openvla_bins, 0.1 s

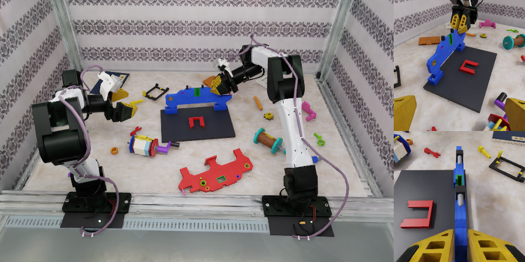R 64 -163 1200, -87 42 27, -10 -68 73, 10. L -222 -96 1020, 83 -11 54, 49 60 -63, 79. Camera 820, 0 -73 -69

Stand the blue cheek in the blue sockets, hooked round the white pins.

127 128 128 128 127 128 0 128 128 128 128 128 128 215
